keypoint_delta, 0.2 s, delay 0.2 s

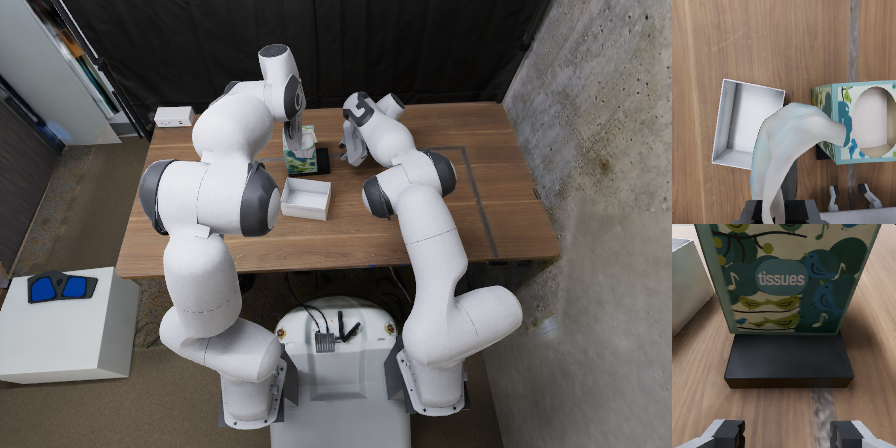R 10 1058 930, -64 77 -7, -10 1 100, 44. L -123 823 791, 11 99 1, -3 -1 100, 4. Camera 1119, -1 86 50, 100 1 0

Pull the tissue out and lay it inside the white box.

R500500500500500505500500496 L519541461478502493476502502
